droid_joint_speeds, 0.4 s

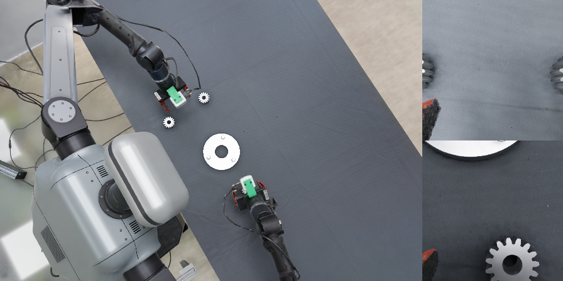R joints 13 124 -51 -26 -52 -5, 334 -170 61, 9 49 -86, 98 -18 0, 84. L joints -13 112 -46 17 50 22, 284 228 71, 3 -50 -87, -100 -8 1, 84. Camera 246 -61 1231, 6 9 -99, 86 -52 0

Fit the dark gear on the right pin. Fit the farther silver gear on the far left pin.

[0.00, 0.00, 0.00, 0.00, 0.00, 0.00, 0.00, -0.11, 0.54, -0.77, -0.30, 0.00, 0.30, 0.00]
